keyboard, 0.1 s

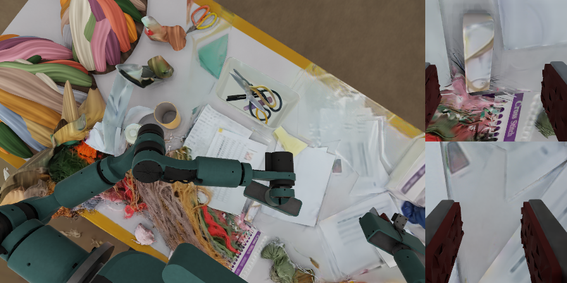R 484 743 -135, 23 87 43, 88 0 -48, 24. L 172 825 -105, 7 98 -18, 91 -14 -39, 40. Camera 972, 0 99 11, 100 0 0

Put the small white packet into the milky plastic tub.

R> x2 L> a2 f16 s5 x2
